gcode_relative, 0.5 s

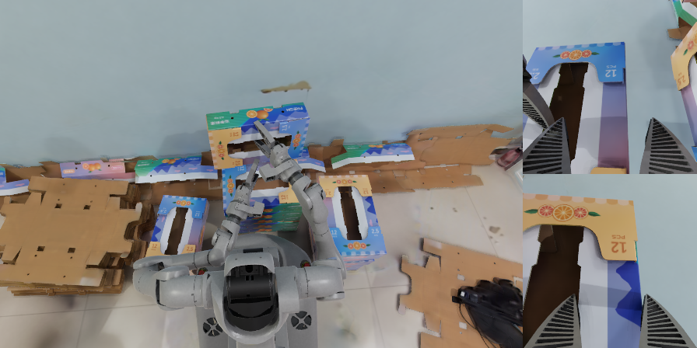R 576 -51 843, 86 51 5, -2 -7 100, 95. L 512 -41 672, 91 -41 3, 5 3 -100, 118. Camera -142 -30 1746, 50 -2 -86, -7 -100 -1

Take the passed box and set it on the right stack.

T1 G91 G1 X-41.3 Y-42.5 Z-12.5 A6.2 B5.7 C3.0 S88.6
T2 G91 G1 X-59.3 Y3.6 Z-24.0 A2.8 B-7.5 C-2.1 S120.0
